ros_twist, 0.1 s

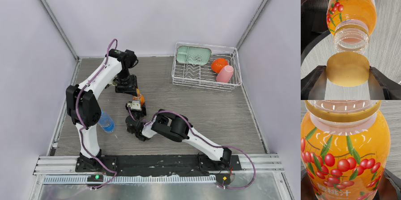R 345 103 23, 99 -14 0, -14 -99 1, 57. L 348 115 151, -1 0 -100, 100 1 -1, 39. Camera -115 16 852, 50 2 -87, -1 -100 -2

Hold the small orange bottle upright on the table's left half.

right_twist: {linear: {x: 0.001, y: -0.004, z: 0.000}, angular: {x: 0.00, y: 0.00, z: 0.00}}
right_gripper: {position: 0.043}
left_twist: {linear: {x: -0.002, y: -0.003, z: -0.001}, angular: {x: 0.00, y: 0.00, z: 0.00}}
left_gripper: {position: 0.028}
